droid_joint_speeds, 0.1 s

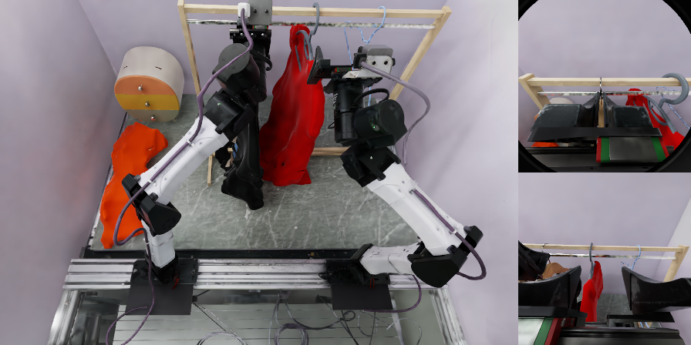R joints 42 74 85 23 35 -22, 339 -138 573, 89 4 46, 3 -100 2, 87. L joints -46 105 123 8 -45 21, 428 51 566, 95 3 31, 4 -100 -2, 9. Camera -176 48 949, 50 -4 -86, 0 -100 4

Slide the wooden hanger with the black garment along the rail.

[0.00, 0.00, 0.00, 0.00, 0.00, 0.00, 0.00, -0.11, -0.16, -0.20, 0.06, -0.10, 0.03, 0.40]
